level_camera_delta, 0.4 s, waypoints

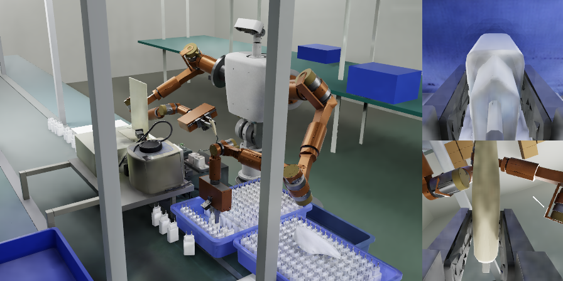R 1 581 1800, 56 0 -83, 78 -34 53, 13. L 13 873 1519, -1 100 0, -56 0 83, 23. Camera 933, 0 34 94, 100 0 0

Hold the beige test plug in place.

R500500500500500500494 L500504500500500500488
